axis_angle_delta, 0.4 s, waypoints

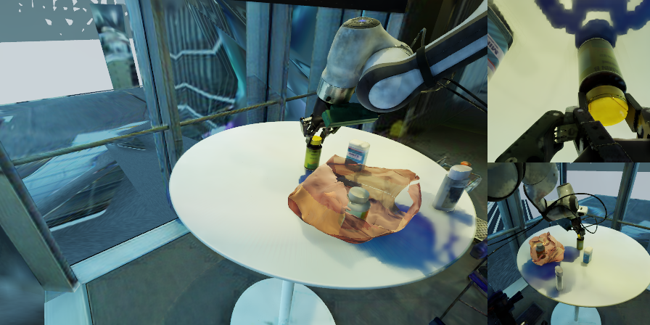R 749 17 101, 35 -13 -93, 34 94 0, 40. Camera 281 567 404, 75 -45 -48, -53 -85 -2

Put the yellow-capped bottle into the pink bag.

position: -12.0 2.6 12.2; rotation: 0.60 0.80 0.01 0.3; gripper: 0.0
